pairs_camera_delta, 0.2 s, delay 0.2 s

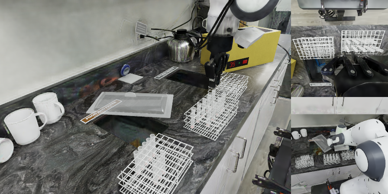R 236 -49 680, 7 87 49, -65 41 -64, 27. Camera 414, -7 -87 -49

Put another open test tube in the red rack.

position x=+0 y=+5 z=-2 rotation rx=+0.0 ry=+0.5 rz=+0.3 grip=-1
